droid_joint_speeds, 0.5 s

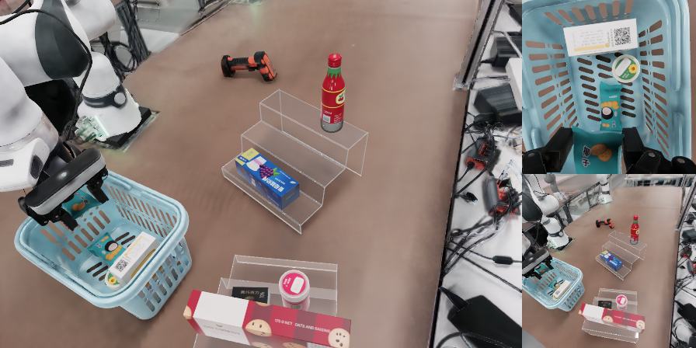R joints -24 5 -24 -122 0 121 -35, 346 -394 215, -8 4 -100, -23 -97 -2, 52. Camera 883 -598 734, -36 57 -74, 90 41 -12

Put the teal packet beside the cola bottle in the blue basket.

[-0.01, 0.00, 0.01, 0.00, 0.00, 0.00, 0.00, 0.81]
